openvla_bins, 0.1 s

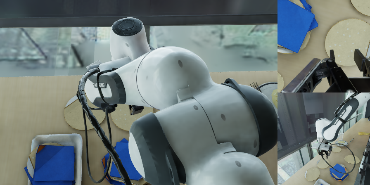R -22 38 1294, 0 55 84, -34 -79 52, 40. Camera 1211, 0 -53 -85

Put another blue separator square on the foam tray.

129 135 123 128 126 125 114
